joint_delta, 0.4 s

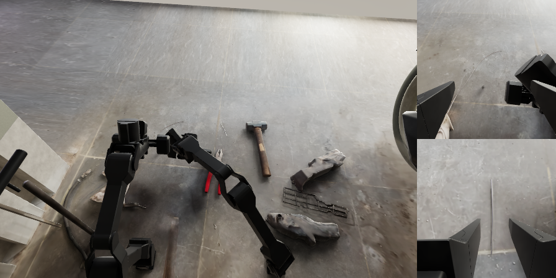R joints 44 140 125 -56 21 50, 432 99 53, 47 -5 -88, -15 -99 -2, 31. L joints 0 70 75 -43 0 1, 357 241 288, 78 0 -62, -1 -100 -1, 85. Camera -119 5 973, 57 2 -82, 3 -100 0

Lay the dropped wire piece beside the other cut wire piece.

R509540519499516504491
